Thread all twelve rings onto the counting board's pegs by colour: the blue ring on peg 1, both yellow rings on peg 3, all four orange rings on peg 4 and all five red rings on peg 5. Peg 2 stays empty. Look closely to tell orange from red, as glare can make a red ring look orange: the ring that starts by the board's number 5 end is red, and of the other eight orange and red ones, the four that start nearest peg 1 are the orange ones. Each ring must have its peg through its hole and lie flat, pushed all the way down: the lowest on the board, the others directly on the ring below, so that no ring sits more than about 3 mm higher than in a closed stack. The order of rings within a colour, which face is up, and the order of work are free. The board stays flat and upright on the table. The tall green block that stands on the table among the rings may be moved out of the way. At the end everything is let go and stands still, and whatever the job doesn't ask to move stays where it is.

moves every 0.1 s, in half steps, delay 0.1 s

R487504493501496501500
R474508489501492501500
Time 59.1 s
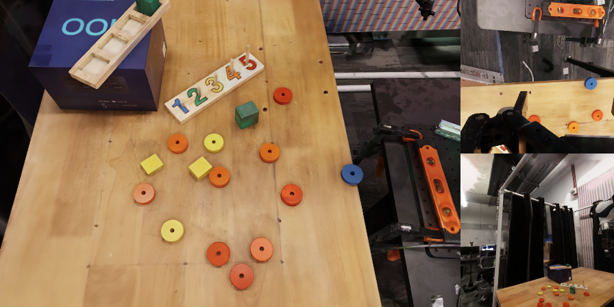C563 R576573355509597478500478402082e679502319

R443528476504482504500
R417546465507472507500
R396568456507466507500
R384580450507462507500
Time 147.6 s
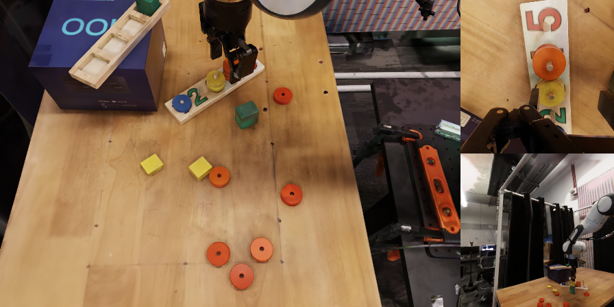C563 R502624353497600499549500413060e605503326

R508506370501558493500
R508510372503558494500
R504516371504556496500
R501522371506554497500
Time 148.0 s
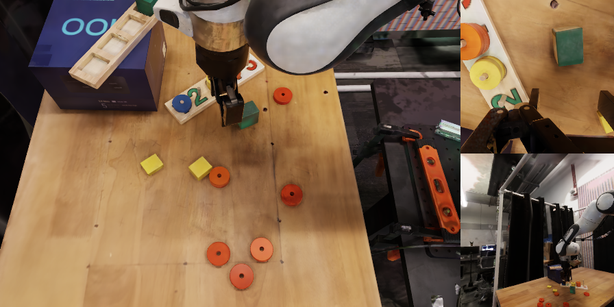C563 R501626331499600498524498403060e605503321

R497524384504544498500
R496528400507536498500
R496524432507524498500
R496520455507516498500
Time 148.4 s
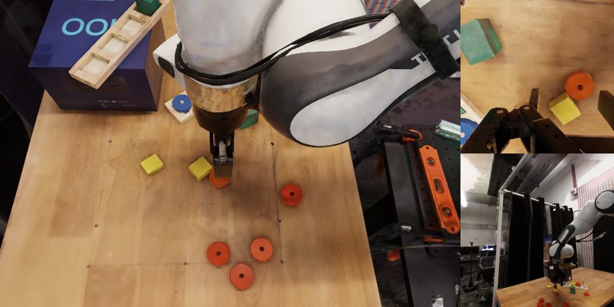C563 R500629312500600497504497400060e603504316

R494512483507510498500
R494506500508508500500
R493500507508506500500
R495498509508504500500
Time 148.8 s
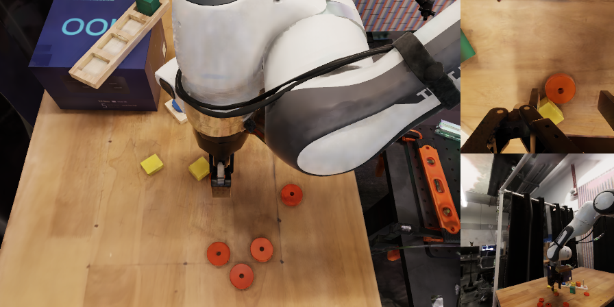C563 R500631307500600497500497400060e602504314

R495498509508504500500
R495498509508504500500
R496498507506502500500
R497500503
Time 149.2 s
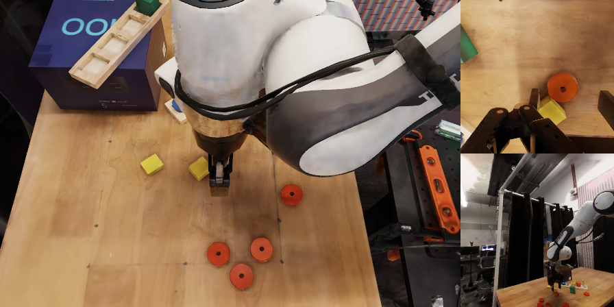C563 R500631307500600499498499400060e602504314

hold
hold
hold
hold
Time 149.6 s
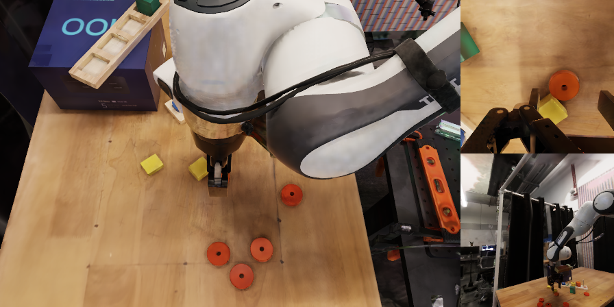C563 R499631308499600500498500400060e602505314

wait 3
R503506500
R503514500
R501524499
R501534499
R499536499
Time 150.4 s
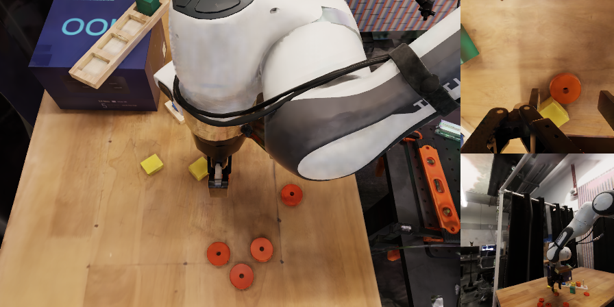C563 R500633308501600500498500400060e601505314

R496534499
R494526497
R494518497
R494510497
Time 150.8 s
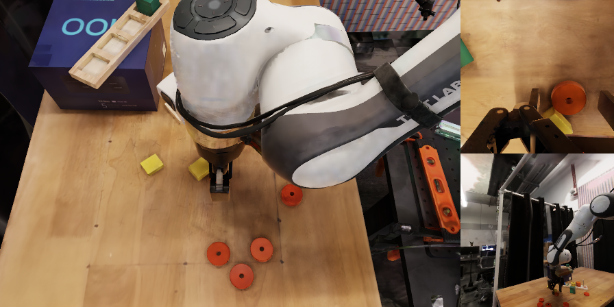C563 R500638308502600501498501400060e599507313

R494506497
R494504497499500504492
R494502497499500504492
R494502497499500504488
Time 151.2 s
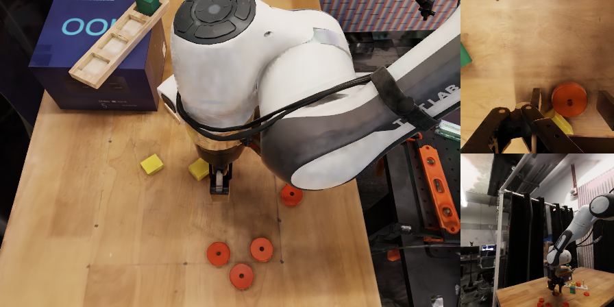C563 R500638308502600501498501400055e598507313

R494504497499500504494
R497504497499500501491
R500504497
R500502497499500501460
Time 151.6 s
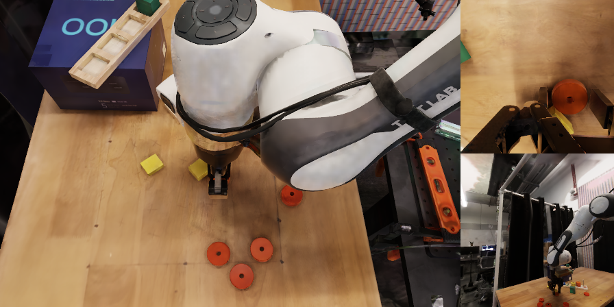C563 R499639308500600501498501400043e598507313

R500502497499500501460
R503500497499500499462
R504502498499500499464
R508486494499500499464
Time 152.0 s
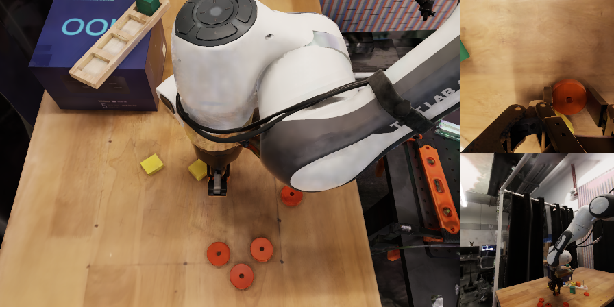C563 R499639308500600501498501400036e598507313

R514472491499500499464
R522444491499498499490
R532420495499494499490
R537410527499482499490
R542410560500468497490
R542428595500456497490
